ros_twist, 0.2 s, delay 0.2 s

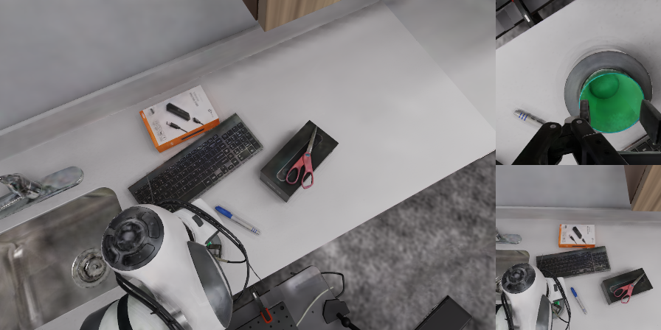R 373 -35 119, -3 0 -100, 51 86 -2, 50. Camera 302 -132 776, 28 -15 -95, -48 -88 0

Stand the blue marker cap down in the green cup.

twist: {linear: {x: -0.018, y: -0.090, z: -0.007}, angular: {x: 0.27, y: -0.01, z: -1.23}}
gripper: {position: 0.050}
